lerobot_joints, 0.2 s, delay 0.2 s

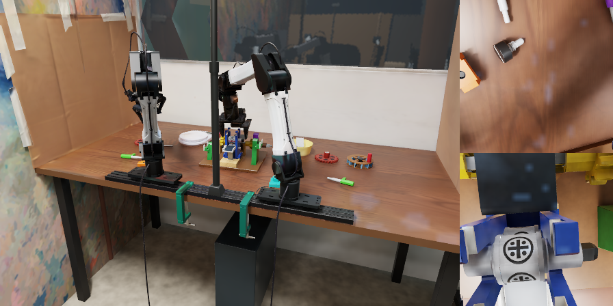R joints 51 108 87 -59 13 48, 279 35 136, 28 -2 -96, 3 -100 3, 93. L joints 32 69 66 -73 1 -52, 195 374 205, 20 12 -97, 98 -10 19, 94. Camera -982 -405 575, 88 32 -36, 34 -94 0
{"right_j1.pos": 51.2, "right_j2.pos": 107.9, "right_j3.pos": 87.5, "right_j4.pos": -59.2, "right_j5.pos": 13.2, "right_j6.pos": 47.6, "right_grip.pos": 99, "left_j1.pos": 32.4, "left_j2.pos": 68.6, "left_j3.pos": 65.6, "left_j4.pos": -73.2, "left_j5.pos": 1.0, "left_j6.pos": -52.0, "left_grip.pos": 100}

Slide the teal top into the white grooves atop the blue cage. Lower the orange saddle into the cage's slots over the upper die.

{"right_j1.pos": 51.8, "right_j2.pos": 105.8, "right_j3.pos": 89.4, "right_j4.pos": -60.2, "right_j5.pos": 13.8, "right_j6.pos": 48.1, "right_grip.pos": 100, "left_j1.pos": 32.4, "left_j2.pos": 68.6, "left_j3.pos": 65.6, "left_j4.pos": -73.3, "left_j5.pos": 1.0, "left_j6.pos": -52.0, "left_grip.pos": 100}
